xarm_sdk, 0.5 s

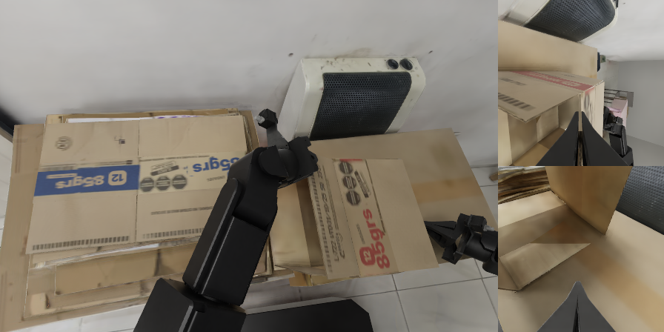R 393 -187 97, 59 66 -47, 75 -66 2, 0. L 524 114 242, 31 -80 -52, 1 -55 84, 2. Camera 315 322 733, 38 -15 -92, -12 -99 11
right.set_servo_cartesian([393.0, -186.5, 97.3, 177.9, -62.0, 50.5])
right.set_gripper_position(0)
left.set_servo_cartesian([523.7, 114.4, 242.3, 121.8, -9.4, 15.5])
left.set_gripper_position(15)

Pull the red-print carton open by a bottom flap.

right.set_servo_cartesian([412.0, -109.2, 59.2, 179.8, -56.5, 43.4])
left.set_servo_cartesian([522.2, 111.5, 244.5, 122.2, -9.0, 14.8])
left.set_gripper_position(0)
